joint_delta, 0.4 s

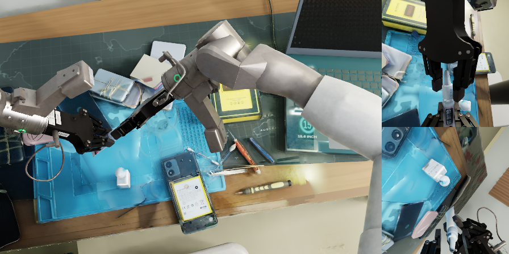R joints 75 34 -82 -75 -85 -61 -29, 437 24 147, -14 79 -59, -58 42 70, 34. L joints -103 38 123 -81 -73 15 -58, 432 57 129, -19 -68 -71, -97 2 25, 15. Camera 136 -36 969, 31 -8 -95, -25 -97 0

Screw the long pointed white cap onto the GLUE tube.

R516504477491524512513480 L500500500500500500500485
